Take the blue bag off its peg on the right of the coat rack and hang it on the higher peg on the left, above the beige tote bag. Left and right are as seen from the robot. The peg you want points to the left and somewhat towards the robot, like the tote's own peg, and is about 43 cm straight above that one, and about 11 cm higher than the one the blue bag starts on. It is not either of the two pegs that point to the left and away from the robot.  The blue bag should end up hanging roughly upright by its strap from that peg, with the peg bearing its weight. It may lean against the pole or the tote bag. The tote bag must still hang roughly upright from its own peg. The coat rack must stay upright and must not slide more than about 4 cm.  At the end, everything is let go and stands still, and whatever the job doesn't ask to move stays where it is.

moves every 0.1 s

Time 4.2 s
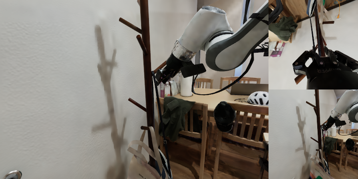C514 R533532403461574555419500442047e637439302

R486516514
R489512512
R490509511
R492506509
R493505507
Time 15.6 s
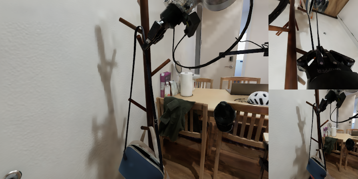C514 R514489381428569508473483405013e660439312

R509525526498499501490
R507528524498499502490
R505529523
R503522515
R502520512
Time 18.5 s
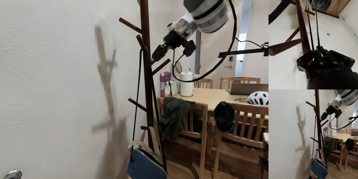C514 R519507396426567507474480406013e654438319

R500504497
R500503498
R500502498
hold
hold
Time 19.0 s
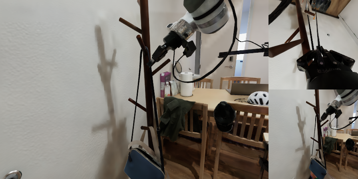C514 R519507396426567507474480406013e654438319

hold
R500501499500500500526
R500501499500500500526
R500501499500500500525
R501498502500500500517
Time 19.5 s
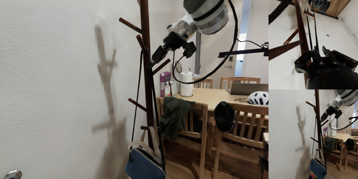C514 R519509395426567506474480405035e654438319

R502495505500501501508
R502495505
R501495505
R501495505
R501496504
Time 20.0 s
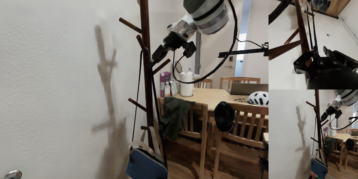C514 R519508396426567506474480406039e654438319

R501497502
hold
hold
R505497495
R510494491
R519488482500500500509
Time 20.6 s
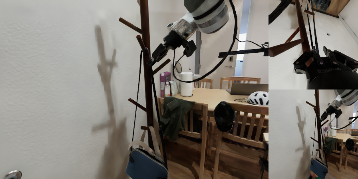C514 R520506396425566507473480406040e656439318

R528484472500499499509
R528483460500499499524
R525484453500499499517
R520489456499499498514
R516493460499500498520
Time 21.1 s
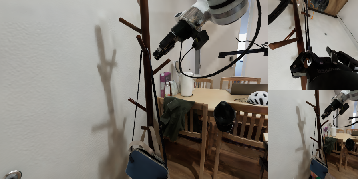C514 R525499385424565507474480405067e666440312

R513497467499500497515
R510499472500500497512
R509501476
R508502480
R508503486
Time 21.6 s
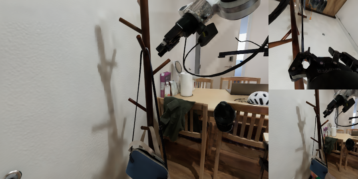C514 R526496377424565506475480405081e671442308

R508503488500501497507
R508503488500501497507
R508503487500501497505
R508503486
R508503487
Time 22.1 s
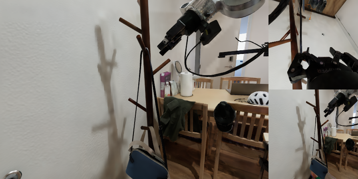C514 R527495373424565507474480405088e673442306

R507504490
R507504493
R507505495
R507506496
R507506496
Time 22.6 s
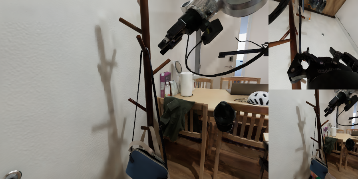C514 R527495372425565507474480406088e674442306

R506506495
R505504496
R504502497
R502501499
hold
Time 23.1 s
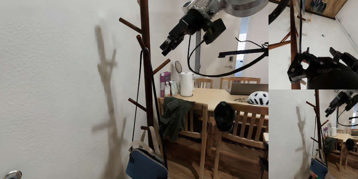C514 R529496371426567507473480406088e675443305

hold
hold
hold
hold
hold
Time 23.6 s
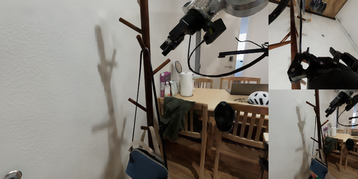C514 R529496371426567507473480406088e675443305

hold
hold
hold
hold
hold
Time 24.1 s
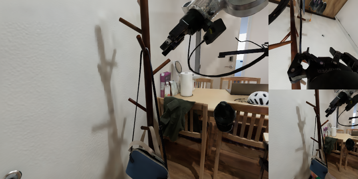C514 R529496371426567507473480406088e675443305

hold
hold
hold
hold
hold
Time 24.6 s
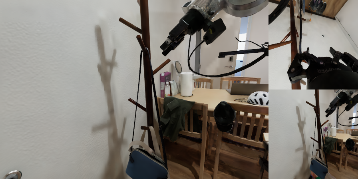C514 R529496371426567507473480406088e675443305

done
